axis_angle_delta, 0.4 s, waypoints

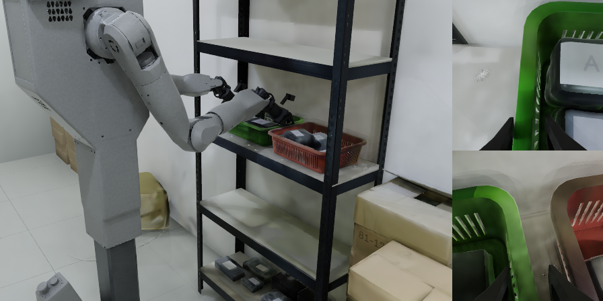R 798 -182 509, 72 -24 -65, -32 -95 0, 33. L 804 141 506, 71 -2 -71, -4 -100 0, 26. Base. Camera -707 -1443 1096, 63 70 -34, 75 -67 0

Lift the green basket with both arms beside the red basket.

right position: -0.6 -0.3 2.4; rotation: -0.06 0.98 0.17 0.9; gripper: 3.3
left position: -0.7 -0.2 2.3; rotation: -0.57 0.67 0.48 0.3; gripper: 2.7
base: 0.0 0.0 0.0
